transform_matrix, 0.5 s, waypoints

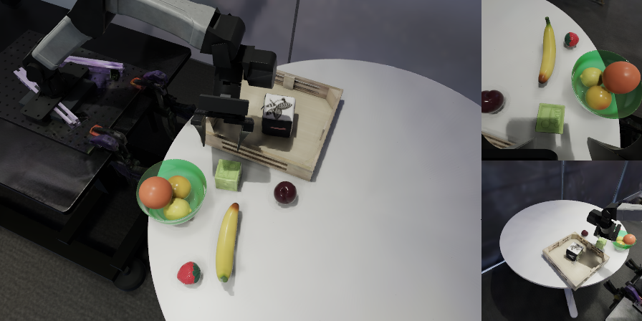R 482 2 106, 14 -64 -75, -94 -32 9, 74. Camera 708 -401 770, -21 48 -85, 92 40 0
matrix: 0.304 -0.942 0.144 0.482 -0.696 -0.323 -0.641 0.002 0.650 0.095 -0.754 0.106; gripper: 0.074

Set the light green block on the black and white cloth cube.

matrix: 0.166 -0.973 0.159 0.500 -0.717 -0.230 -0.658 0.005 0.677 -0.005 -0.736 0.083
